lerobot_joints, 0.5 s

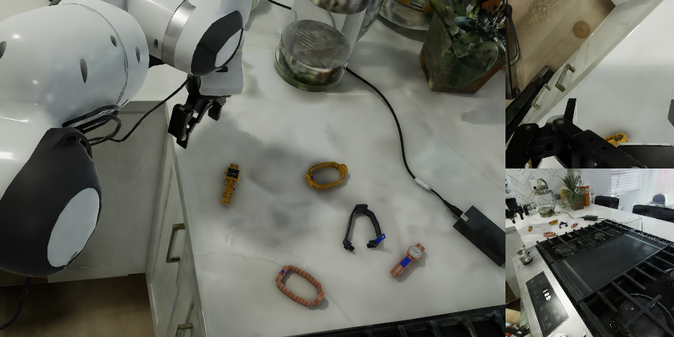R joints 28 26 -14 -90 5 115 96, 647 191 60, -3 -3 -100, 99 12 -3, 89. Camera 75 -217 869, 56 28 -78, 64 -74 20
{"j1.pos": 28.1, "j2.pos": 26.5, "j3.pos": -13.6, "j4.pos": -90.4, "j5.pos": 5.1, "j6.pos": 115.1, "j7.pos": 96.3, "grip.pos": 100}

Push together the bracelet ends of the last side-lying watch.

{"j1.pos": 18.9, "j2.pos": 27.4, "j3.pos": -19.7, "j4.pos": -90.3, "j5.pos": 10.1, "j6.pos": 116.4, "j7.pos": 101.9, "grip.pos": 99}
